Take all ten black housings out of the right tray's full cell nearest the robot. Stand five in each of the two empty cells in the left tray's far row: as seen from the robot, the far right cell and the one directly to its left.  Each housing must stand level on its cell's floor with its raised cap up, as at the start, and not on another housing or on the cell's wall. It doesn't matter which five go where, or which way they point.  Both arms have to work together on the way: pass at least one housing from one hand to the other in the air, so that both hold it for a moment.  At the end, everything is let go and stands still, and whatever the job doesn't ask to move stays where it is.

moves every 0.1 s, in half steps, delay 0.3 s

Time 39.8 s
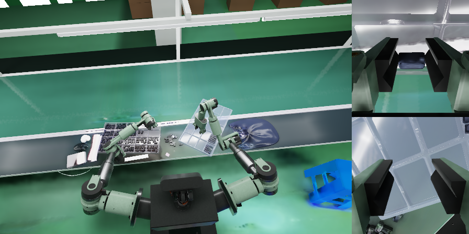C556 R536810426500600508563506423037e573780381 L439831450500595530400499502025e384767373

R621572407496482482500e594574438
R581548431497486486500e564548456
R533518471499494494500e528520480
R507504493
hold
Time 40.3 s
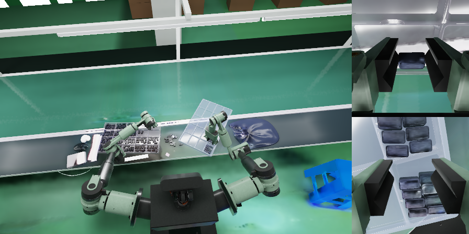C556 R561826407512599507574496433037e591797369 L439831450500595530400499502025e384767373

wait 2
R502510500 L502510502
R504522498 L501520506
R500520498 L504520504
R498516498 L500518502
R498512498 L500512502
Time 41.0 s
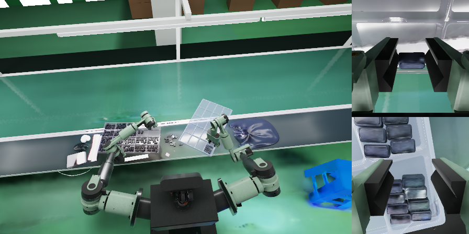C556 R563828405513599508575495434037e594799367 L439831451500595530400500502025e384767373

R498510496 L500510500
R497504494 L501506508
R493502491 L500504518
R494502495500500500495 L501502512
R498502498500500502495e510498503
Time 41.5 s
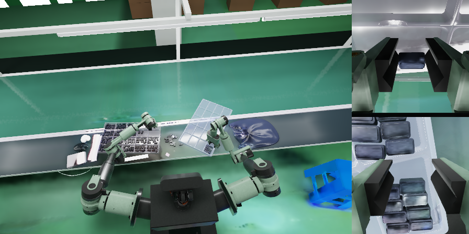C556 R564831405513599508575495434037e596801364 L439835452500595530400500502025e385768373

R500502500500500500491e512498503
R502500500500500500491
R500500500500500500491 L500500500498500500514
R500500502500500500491 L500500500500500500505
R500500502500500500491 L500498498
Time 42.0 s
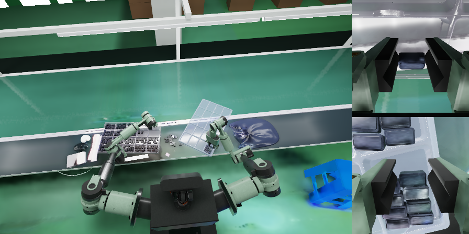C556 R562832404513599507575495434029e596801364 L439835454500595530400500502025e386767373

R500500500502500500495 L498496498
R500496500502500500495 L500490498
R500494500500500500495 L500484496
R500494502500500500506 L499484494
R500494500 L498484496
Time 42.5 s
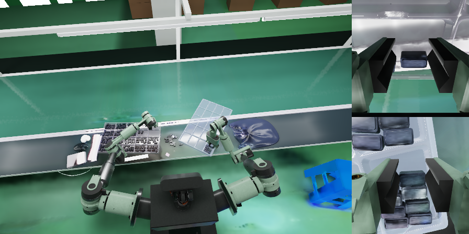C556 R562832404512599508575496434026e596801364 L440835453501595530400500502031e386767373

R500494500 L500488498
R500476500 L501470492500500500508
R500458500e499476532 L499452486500500500508
R498470502e502482524 L499466492500500500507
R500490502 L500490498
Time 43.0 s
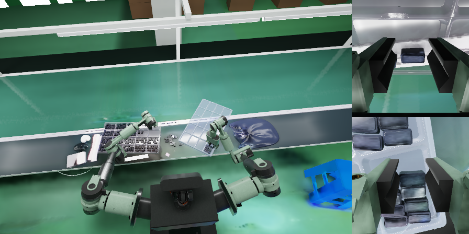C556 R562831403513599508575495434026e596801365 L440832452500595530400499502031e386766374

hold
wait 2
R491500509500502502500e494496503
R471496529498506504500e475486514
R447494553495512506500e454474524
R425490571495514508500e435460532
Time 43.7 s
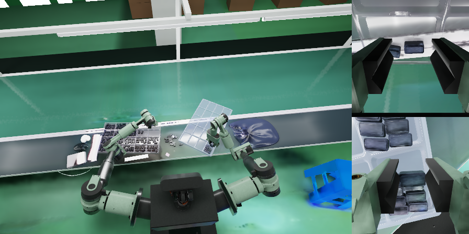C556 R562825404513599508575496434026e594797370 L440826451501595530400500502037e385764375

R415488575495514508500e427452533
R416488567495514506500e425448529
R423490555496512504500e432450524
R438494539496508502500e444458517
R462496523e467474509
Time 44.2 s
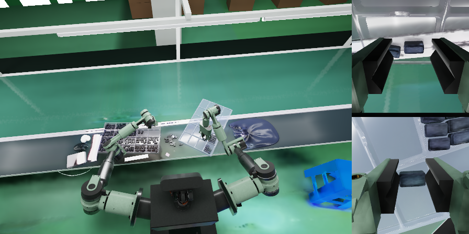C556 R547824419508600502567496426026e582789376 L440826451501595530400500502037e385764375

R485498509e488490505
R496500502
hold
hold
hold
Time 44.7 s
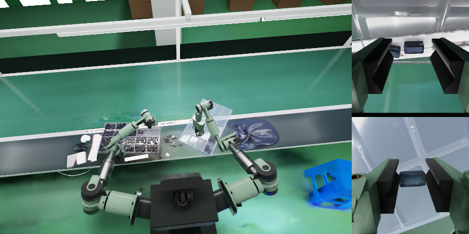C556 R536823427507600500564495423026e572781379 L440826451501595530400500502037e386764375

L545498494500512498500e518492506
L661488473501542494500e567470518
L781476435503574492500e626442528
L695478450502550496500e591458518
L702478424504556498500e604448510
L756478381506578501500e638426503
L681478408504550496500e597448499
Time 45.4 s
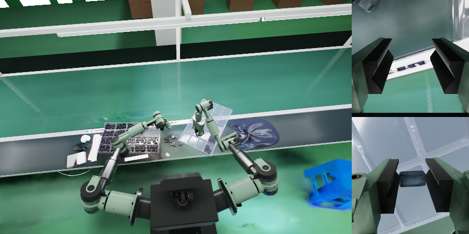C556 R536823427507600499564495423026e572781379 L476823442514595528406503535037e400757378

L624488423506538501500e573460491
L600496435506534503500e565464490
L562494458502518500500e539478494
L511498495
hold
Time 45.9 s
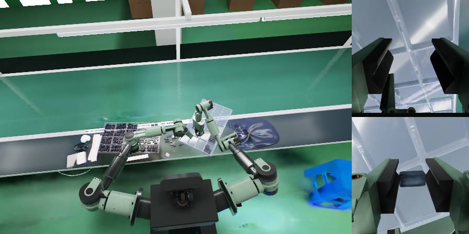C556 R536823427507600499564495423026e572781379 L520820420525594523432500574037e423745378

hold
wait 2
R489490489
R480478478
R476474476
R476476480
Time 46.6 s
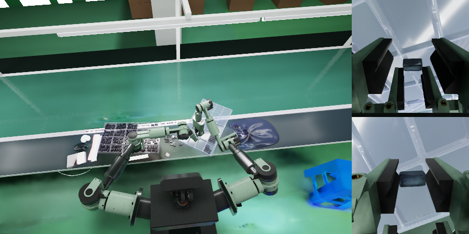C556 R536823426507600499563495423026e571781379 L525819417526594523436500577037e428743377

R481484486
R487488491
R495494493
R496496496
hold
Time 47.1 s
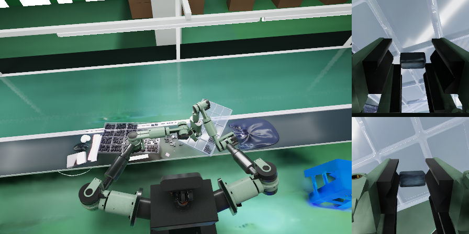C556 R530817422507600499563495423026e567780378 L525819417526594523436500577037e428743377

hold
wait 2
L500500500500500500495
L498500500500500500495
L498500500500500500495
L500500500500500500491
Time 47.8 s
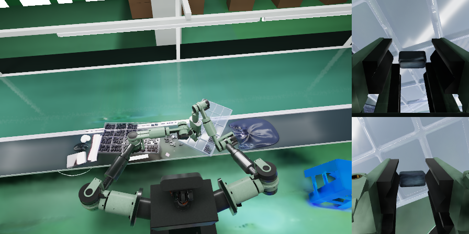C556 R529817421507600499564495423026e566779378 L525819417526594523436500577037e428743377

L500500500500500498491
L500500500500500500491
L498500502500500500491e500490502
L500500500500500500495
L498500502500500500495
